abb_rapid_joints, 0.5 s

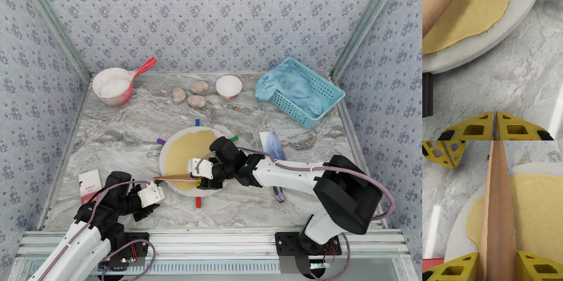R joints 52 92 47 -3 -23 -33, 197 47 76, 8 72 -69, 99 1 12, 27. L joints -20 29 9 -36 25 43, 137 186 28, 36 -55 -75, -91 -40 -14, 0. Camera -113 -3 857, 50 0 -86, 0 -100 -1
T_ROB_R: MoveAbsJ [51.6,92.0,46.8,-2.5,-22.6,-32.8], vmax, fine, tool0;
T_ROB_R: g_MoveTo 27.1;
T_ROB_L: MoveAbsJ [-20.3,28.6,9.2,-36.0,24.6,43.2], vmax, fine, tool0;
T_ROB_L: g_MoveTo 0.0;

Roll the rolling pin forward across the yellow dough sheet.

T_ROB_R: MoveAbsJ [51.7,91.6,46.5,-0.8,-21.6,-31.8], vmax, fine, tool0;
T_ROB_R: g_MoveTo 16.6;
